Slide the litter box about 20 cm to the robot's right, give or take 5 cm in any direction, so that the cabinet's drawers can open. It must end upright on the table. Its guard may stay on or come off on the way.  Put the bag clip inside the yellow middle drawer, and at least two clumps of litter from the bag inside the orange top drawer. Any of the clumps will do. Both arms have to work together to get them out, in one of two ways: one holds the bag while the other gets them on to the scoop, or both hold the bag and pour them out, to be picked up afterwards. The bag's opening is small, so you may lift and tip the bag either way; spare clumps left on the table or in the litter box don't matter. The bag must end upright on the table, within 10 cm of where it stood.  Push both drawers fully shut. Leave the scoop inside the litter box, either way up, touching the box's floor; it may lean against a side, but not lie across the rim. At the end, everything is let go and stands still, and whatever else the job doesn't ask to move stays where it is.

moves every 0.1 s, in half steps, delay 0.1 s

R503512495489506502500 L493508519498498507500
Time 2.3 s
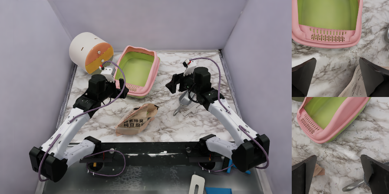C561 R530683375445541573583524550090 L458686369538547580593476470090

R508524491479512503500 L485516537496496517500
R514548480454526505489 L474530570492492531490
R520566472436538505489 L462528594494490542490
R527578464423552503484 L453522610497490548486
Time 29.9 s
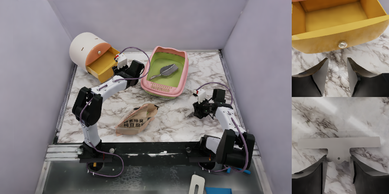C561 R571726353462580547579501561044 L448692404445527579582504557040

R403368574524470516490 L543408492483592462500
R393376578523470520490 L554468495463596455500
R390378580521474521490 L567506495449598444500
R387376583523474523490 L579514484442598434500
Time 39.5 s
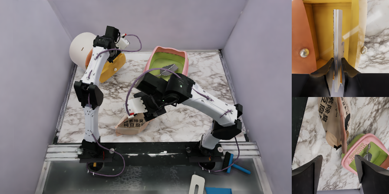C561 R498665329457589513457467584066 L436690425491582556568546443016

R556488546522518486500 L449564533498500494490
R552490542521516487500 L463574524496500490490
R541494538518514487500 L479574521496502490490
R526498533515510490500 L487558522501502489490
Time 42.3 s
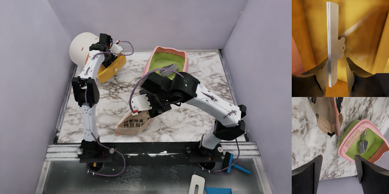C561 R505663334464590525460460583066 L426705430494585553570541442034

L557376461509498508500
L575376443513498515500
L579410426519482513500
L573412423532466506500
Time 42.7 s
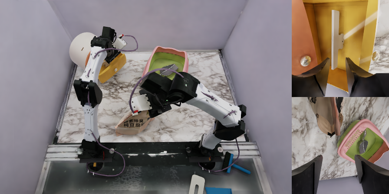C561 R505663334464590525460460583066 L435693427493583555568545442034

L547422438549442486500
L532436461563426469500
L521456487574416454500
L518472500577412446500
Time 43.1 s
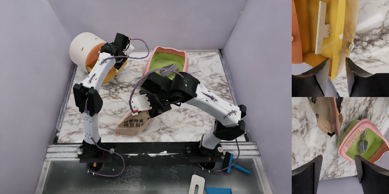C561 R505663334464590525460460583066 L446690413483577561578549460034

L522472504581414438500
L531462508585418434500
L533460508591420437500
L530462511590420442500
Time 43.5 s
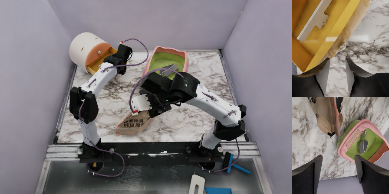C561 R505663334464590525460460583066 L448697408472564572594532509034

L515482514588418464500
L504500517579416481500
L490514516572416498500
L480534517563416509500
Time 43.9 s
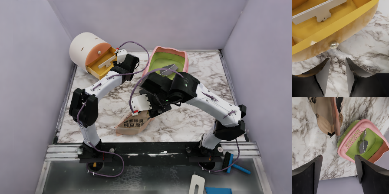C561 R505663334464590525460460583066 L452700408456547576589514543034

L459530525549430513500
L442502534542446511500
L438466535536464508500
L444446536531476505500
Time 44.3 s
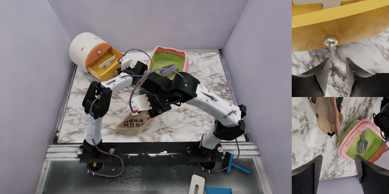C561 R505663334464590525460460583066 L449712410433533566572510568034

L458446531525484505500
L479454521520490504500
L491458511515494505500
L491462508514494507500
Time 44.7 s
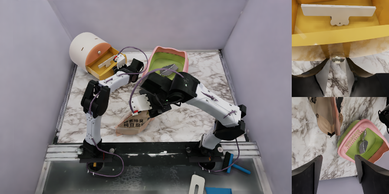C561 R505663334464590525460460583066 L444711413430531564569506572034

L492462507512494505500
L491464505511494506500
L491466502511494506500
L494468502510494505500
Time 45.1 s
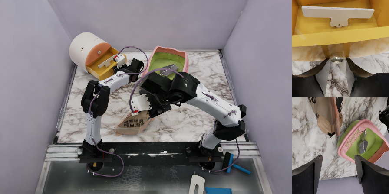C561 R505663334464590525460460583066 L444709414429528564568505573034

L497474503507496502500
L498480501
L498488501
L500496497
